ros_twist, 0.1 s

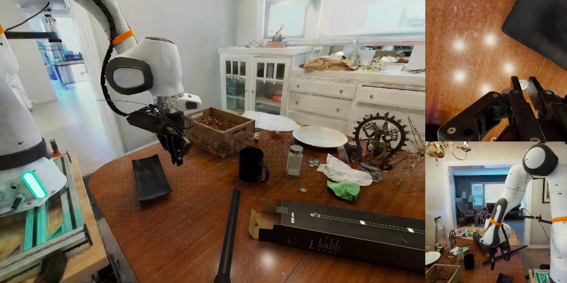R 357 -163 108, -2 1 -100, -29 96 1, 16. Camera 134 -689 454, 51 73 -46, 80 -59 -6

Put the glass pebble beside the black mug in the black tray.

twist: {linear: {x: -0.132, y: 0.053, z: -0.036}, angular: {x: -0.02, y: 0.02, z: 0.25}}
gripper: {position: 0.000}
